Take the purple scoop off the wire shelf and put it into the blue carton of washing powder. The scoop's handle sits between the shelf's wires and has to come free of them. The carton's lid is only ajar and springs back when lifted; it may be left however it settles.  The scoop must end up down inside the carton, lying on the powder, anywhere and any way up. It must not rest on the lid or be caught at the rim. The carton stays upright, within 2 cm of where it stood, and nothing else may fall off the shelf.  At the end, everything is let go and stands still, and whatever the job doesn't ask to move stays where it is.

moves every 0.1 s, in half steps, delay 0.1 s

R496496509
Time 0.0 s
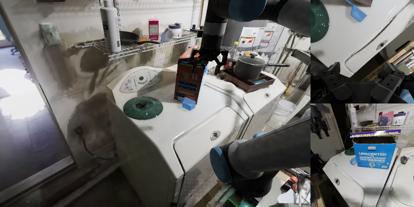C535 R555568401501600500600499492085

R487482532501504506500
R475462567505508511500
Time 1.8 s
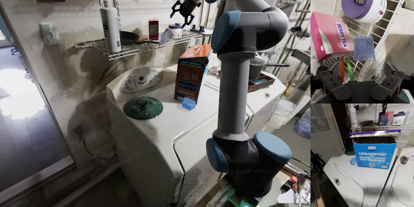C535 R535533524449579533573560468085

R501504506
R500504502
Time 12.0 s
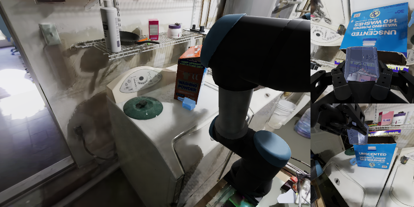C535 R609558454453555569429522433057

R498526500
R496532501503502503490
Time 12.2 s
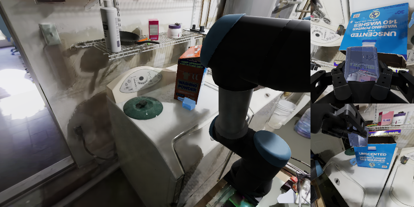C535 R608560454452554569429522433057

R498522500
R494522501503502503490
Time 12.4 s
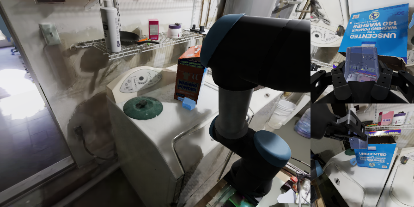C535 R608563454452554570428522434057

R493524504503500503490
R491532504503502505490
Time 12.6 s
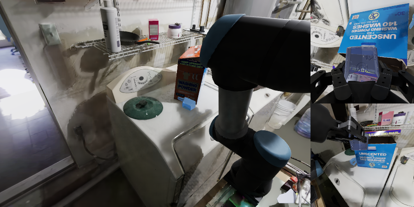C535 R608565454452553570428522434057

R493522504
R487518505503502505490
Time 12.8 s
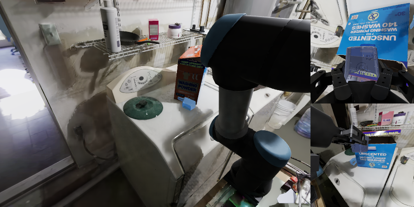C535 R607568454452551571427521435057

R479516507
R473520508503502505490
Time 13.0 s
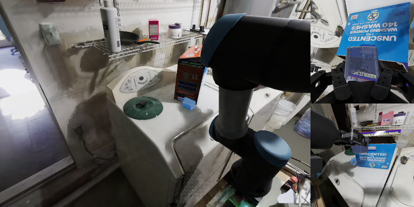C535 R606569455451550572427521435057

R479516507
R478512509
